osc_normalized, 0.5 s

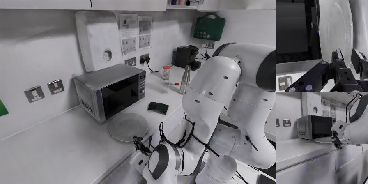R 370 178 37, 87 -42 -26, -24 11 -97, 22. Camera 17 523 626, 60 -62 -51, -72 -70 0

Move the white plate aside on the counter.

[0.076, -0.036, -0.003, -0.003, -0.001, 0.002, 0.50]
